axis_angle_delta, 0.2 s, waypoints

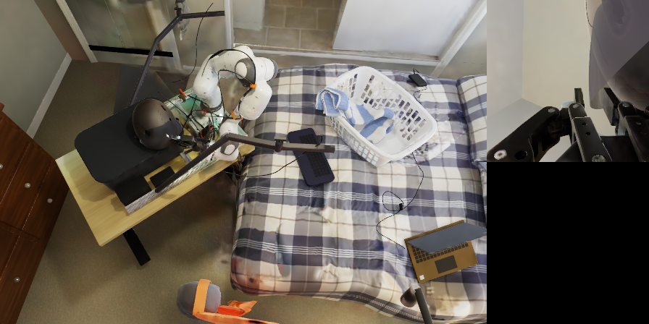R 157 -321 276, -52 -71 47, -43 -26 -86, 22. Camera 1051 -536 1642, -38 27 -88, 58 81 0

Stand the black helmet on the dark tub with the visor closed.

position: -0.1 0.1 -0.2; rotation: 0.48 -0.86 0.16 3.0; gripper: 3.4
